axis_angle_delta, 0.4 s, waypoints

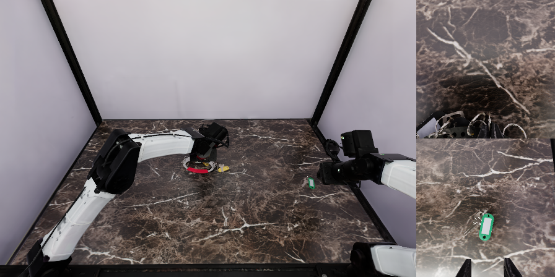R 282 -399 98, 56 -1 -83, 0 -100 0, 32. L 449 19 28, 62 2 -78, 1 -100 -1, 2. Camera -171 2 656, 76 0 -65, -1 -100 0

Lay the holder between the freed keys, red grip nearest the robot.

right gripper: 3.2
left position: 0.0 0.0 0.4; rotation: -0.45 -0.88 0.14 0.8; gripper: 0.0
